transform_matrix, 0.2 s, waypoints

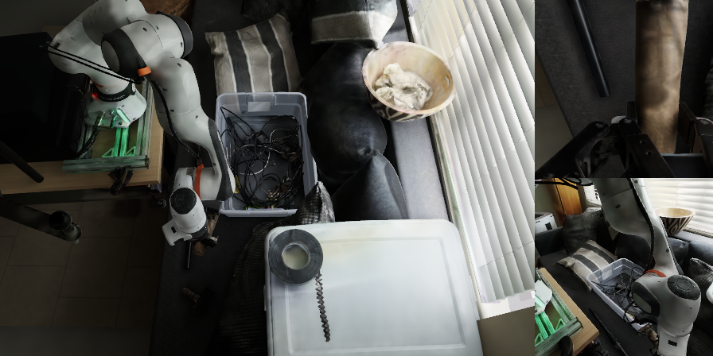R 262 -496 -119, -2 -4 -100, 94 -33 -1, 39. Camera 472 -891 1128, 2 45 -89, 100 -6 -1
matrix: 0.327 0.945 -0.022 0.262 0.944 -0.328 -0.042 -0.496 -0.047 -0.007 -0.999 -0.119; gripper: 0.039

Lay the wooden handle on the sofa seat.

matrix: 0.270 0.963 -0.008 0.251 0.963 -0.270 -0.007 -0.515 -0.009 -0.006 -1.000 -0.143; gripper: 0.000
